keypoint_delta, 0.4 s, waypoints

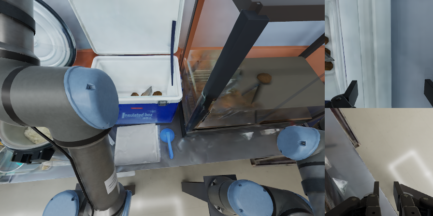R 565 558 98, 30 94 -16, -46 0 -89, 22. L -167 231 691, -2 90 44, -5 -44 90, 87. Camera 942, 2 88 47, 100 -3 0

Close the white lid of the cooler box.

R500500500502500504498500496 L500522500501502496501498504
